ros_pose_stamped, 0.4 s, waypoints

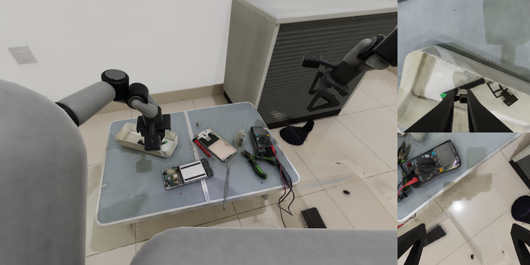R 561 -283 176, 15 35 -92, 92 -39 1, 89. L 506 206 40, 0 1 -100, -13 99 1, 14. Base. Camera 63 60 543, 69 1 -72, 1 -100 0
right_pose: {position: {x: 0.5611, y: -0.2829, z: 0.1761}, orientation: {x: -0.818, y: -0.542, z: -0.164, w: 0.105}}
right_gripper: {position: 0.0890}
left_pose: {position: {x: 0.5059, y: 0.2058, z: 0.0401}, orientation: {x: -0.063, y: 0.998, z: 0.006, w: 0.001}}
left_gripper: {position: 0.0137}
base: {forward: 0.0000, left: 0.0000, turn_left: 0.000}

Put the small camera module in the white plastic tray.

left_pose: {position: {x: 0.5110, y: 0.2025, z: 0.0247}, orientation: {x: -0.044, y: 0.999, z: 0.008, w: 0.001}}
left_gripper: {position: 0.0000}
base: {forward: -0.0001, left: 0.0000, turn_left: 0.000}
